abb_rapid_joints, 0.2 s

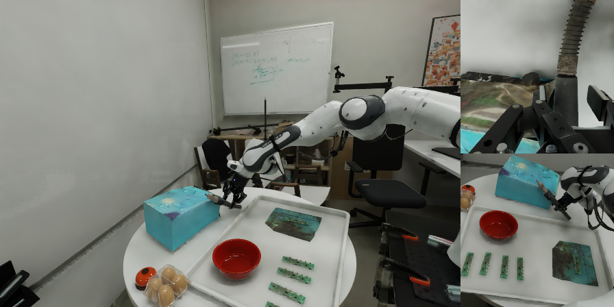R joints -26 73 28 -64 -3 151 -93, 828 -64 70, 38 31 -87, -91 30 -29, 50. Camera 302 740 590, 50 -82 -27, -86 -51 -5
MoveAbsJ [-26.3,73.4,28.1,-64.2,-2.6,151.4,-93.4], vmax, fine, tool0;
g_MoveTo 50.1;

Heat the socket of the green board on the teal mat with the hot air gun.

MoveAbsJ [-26.1,75.3,28.5,-61.9,-2.5,151.1,-94.0], vmax, fine, tool0;
g_MoveTo 50.2;
